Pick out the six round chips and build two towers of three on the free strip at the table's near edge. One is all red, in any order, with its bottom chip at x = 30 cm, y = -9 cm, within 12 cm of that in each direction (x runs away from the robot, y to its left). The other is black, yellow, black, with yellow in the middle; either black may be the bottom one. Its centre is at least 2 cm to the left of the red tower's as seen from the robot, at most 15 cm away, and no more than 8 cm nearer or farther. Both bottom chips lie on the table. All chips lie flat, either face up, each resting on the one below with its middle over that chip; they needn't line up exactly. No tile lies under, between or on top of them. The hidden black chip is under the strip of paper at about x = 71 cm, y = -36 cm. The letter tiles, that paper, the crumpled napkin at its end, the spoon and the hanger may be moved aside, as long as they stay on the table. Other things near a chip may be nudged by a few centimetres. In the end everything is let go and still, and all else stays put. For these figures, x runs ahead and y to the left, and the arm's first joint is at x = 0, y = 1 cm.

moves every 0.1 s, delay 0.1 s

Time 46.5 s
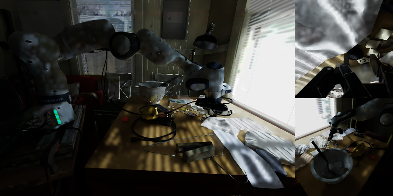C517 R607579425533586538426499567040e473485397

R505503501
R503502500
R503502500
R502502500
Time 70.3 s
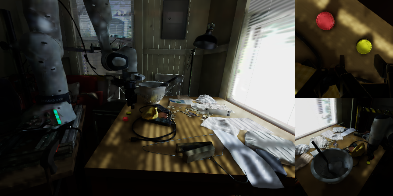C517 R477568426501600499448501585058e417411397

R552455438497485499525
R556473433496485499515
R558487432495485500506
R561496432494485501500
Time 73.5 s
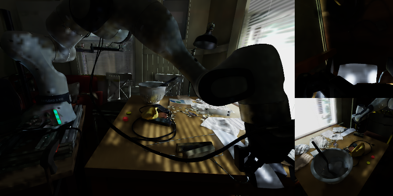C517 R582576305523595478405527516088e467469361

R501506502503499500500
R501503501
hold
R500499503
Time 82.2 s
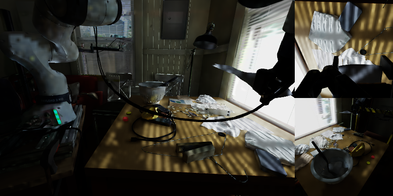C517 R589525325529589535404527510071e459461350

R508545485494519502490
R506563480491523503490
R503573477489524504490
R498578476488523505490
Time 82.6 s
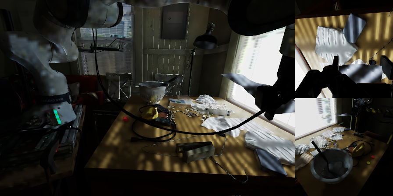C517 R592537321534590527407528524071e460463350

R495579474487522506490
R493574474487518506490
R492568475488515505490
R493558479488511504490
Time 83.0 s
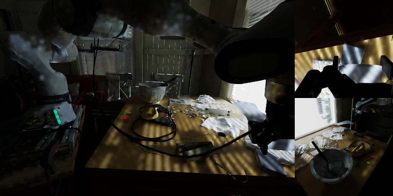C517 R591561315533593513412526539071e463470352

R494550481488509504490
R496539485488507504490
R499530487489505503490
R501520490490504502490
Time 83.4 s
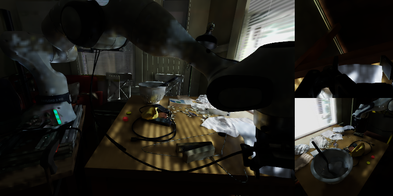C517 R588577311530595504414525544071e465477353

R502513490491504502490
R503506491492503501490
R503502491493503501490
R502499492494502500490
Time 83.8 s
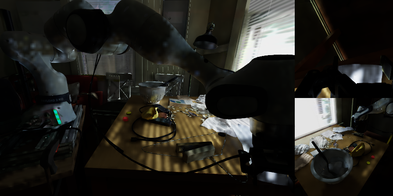C517 R588582311528596500414525544071e467481355

R502499492495502500490
R501499492495502500490
R501499492495502500490
R501499494496502500490
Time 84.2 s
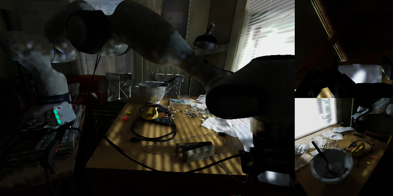C517 R589582310528596498414526544071e467482355

R500500497
hold
hold
hold
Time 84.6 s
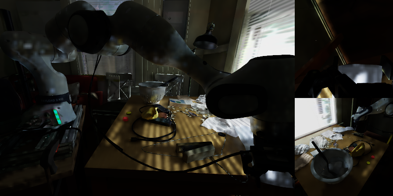C517 R589582309528596495415527545071e467482356

hold
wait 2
R499500500500500501517
R499500500500500501517
R499500501500500501517
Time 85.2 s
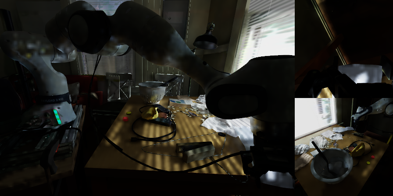C517 R589582309528596494415527545074e467482356

R499500501500500501511
hold
hold
hold
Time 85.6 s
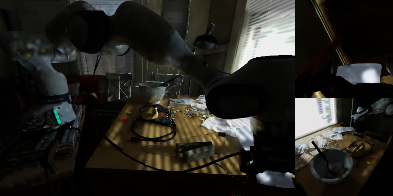C517 R589582309528596494415527545088e467482356

hold
hold
hold
hold
hold
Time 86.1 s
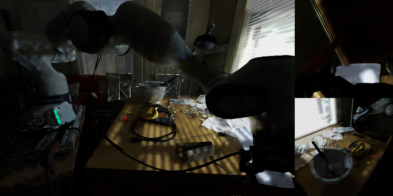C517 R588582309527596494415527545088e467482356

R498495494
R496492489
R493480489
R490468491
R488451509502499500460
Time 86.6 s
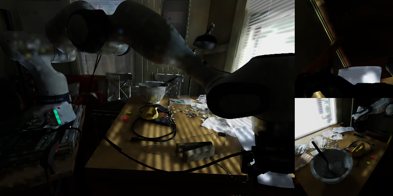C517 R588580306527596493415528545088e467480356

R485440527502499501460
R485448556506506505460
R484461580509513508468
R485479595510516510478
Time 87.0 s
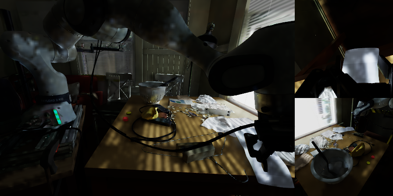C517 R589566312527596494417526549060e466469358

R487491597509518511488
R488498593509519511500
R490499588509519510500
R493507584509519509500
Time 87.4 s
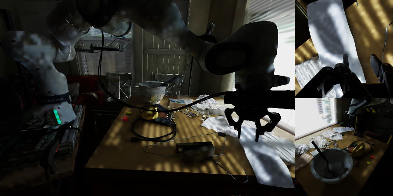C517 R588562342516599499425513565042e467462369

R497513582510519509500
R502526569508514506500
R508539556506508503500
R510540536504504500500
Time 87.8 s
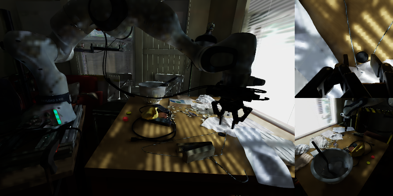C517 R587566366507600503436502577042e469464378

R510536522504502499500
R510522510503501498500
R511510505503501497500
R511502504503501497500
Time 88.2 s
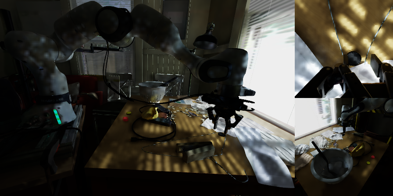C517 R587576373505600504438500578042e472471381

R509500505503500497500
R508500505503500497500
R506501505503500498500
R505502504503500498500
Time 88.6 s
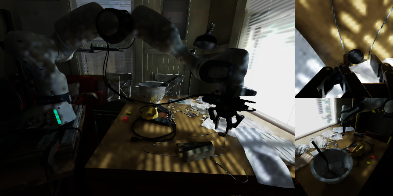C517 R589576373506600504439500579042e472472380

R504502503
R503502501
hold
hold
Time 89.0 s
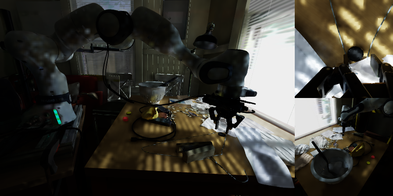C517 R590577374507600506439499579042e472473380

hold
hold
hold
hold
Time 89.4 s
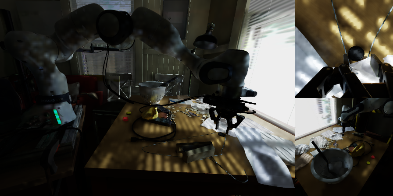C517 R590577374508599506438500579042e472473380

R500501498500503500500
R500502496500506499500
R500505496500506500500
R499507498500505500500
R498509500500504501500
R499509501500503501500
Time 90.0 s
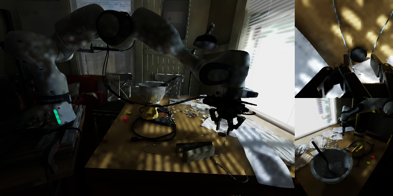C517 R590578373509599506440500580042e472474380

R499509501500503501500
R500509501500503501500
R500507501500503500500
R500504501500503500500
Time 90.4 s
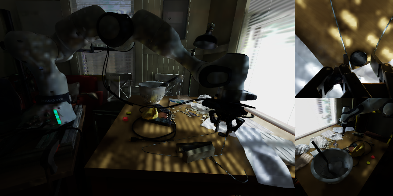C517 R590580373508599506440500580042e472475380

R501502501500503500500
R500500501500503500500
R500500501500503500500
R500500501500503500500
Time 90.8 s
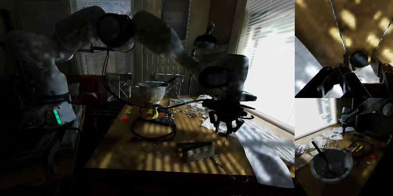C517 R590581373508599506441500580042e472476380

hold
hold
hold
hold
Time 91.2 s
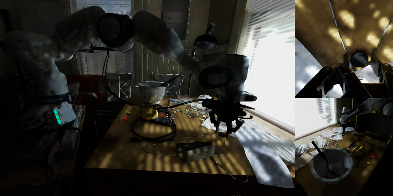C517 R590581373508599506442500582042e472476380

hold
hold
hold
hold
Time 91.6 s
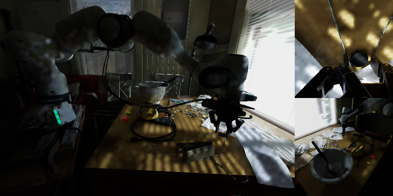C517 R590581373509599506443500582042e472476380

hold
R499500500500500501460
R499500500500500501460
R499500500500500501461
R498501500500500501471
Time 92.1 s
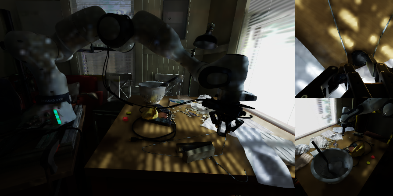C517 R591581373509599506443500582029e472476380

R498494500500500501471
R498488500500500501471
R498482500
R498476500
R497478500
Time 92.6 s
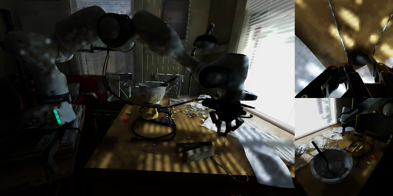C517 R591579373509599506443500582029e472475380

R495482500
R494488500
R493492500
R493493500
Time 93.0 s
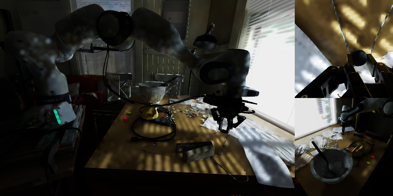C517 R592576373510599506443500582029e472474380

R493493500
R494493500
R495494500
R497497499
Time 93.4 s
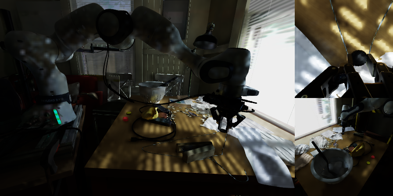C517 R591575373508599507443499582029e472473380

R498499500
hold
hold
hold
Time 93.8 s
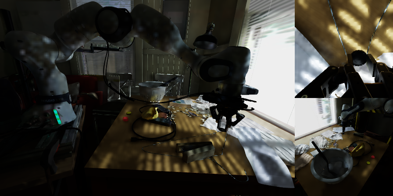C517 R590574373507600506443499582029e472471380

R502501499
R502500499
R502500499
R502500499
R502500499
R502500499
R500494500
R497488501
R487472506
R476458511
R455451520
